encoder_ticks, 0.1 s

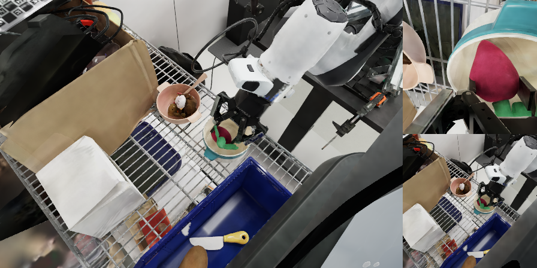R joints 8 48 -14 -118 -14 194 4, 672 -46 53, 48 -12 -87, -16 96 -22, 53. Camera 893 129 611, -30 -34 -89, -76 65 0
2145,2594,1890,710,1885,4257,2098,53

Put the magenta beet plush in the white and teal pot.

2145,2594,1890,710,1885,4257,2098,19
